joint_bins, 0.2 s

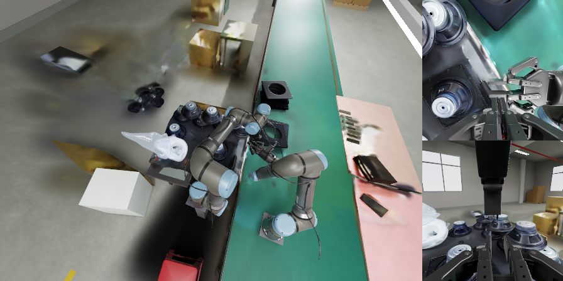R joints -55 -124 -130 73 119 -1, 475 53 249, 44 90 0, 90 -44 0, 23. L joints -102 -92 -92 -87 91 14, 466 52 311, 0 0 -100, -44 -90 0, 7. Camera -263 91 1304, 51 19 -84, 37 -93 1

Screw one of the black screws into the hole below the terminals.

128 128 128 128 128 128 70 127 128 130 126 128 127 0
